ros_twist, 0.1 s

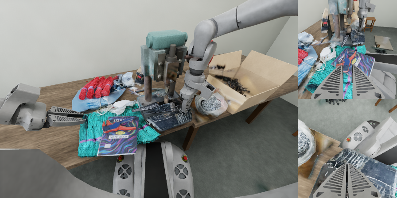R 233 -175 34, 0 0 -100, -72 69 1, 2. L 88 310 145, 40 -65 -65, -85 -53 0, 26. Base. Camera -228 25 532, 75 0 -67, 0 -100 0

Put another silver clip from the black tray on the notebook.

right_twist: {linear: {x: -0.090, y: 0.184, z: 0.083}, angular: {x: 0.06, y: -0.02, z: 0.30}}
right_gripper: {position: 0.000}
left_twist: {linear: {x: 0.000, y: 0.000, z: 0.000}, angular: {x: 0.00, y: 0.00, z: 0.00}}
left_gripper: {position: 0.028}
cmd_vel: {linear: {x: 0.000, y: 0.000}, angular: {z: 0.00}}
